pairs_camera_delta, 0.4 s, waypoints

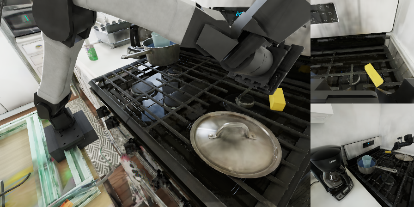R 266 -52 389, 76 -5 65, 58 49 -65, 56. Camera 352, -12 -78 -62

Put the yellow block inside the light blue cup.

position x=+37 y=+39 z=-33 rotation rx=-1.3 ry=-3.0 rz=-6.3 grip=-1
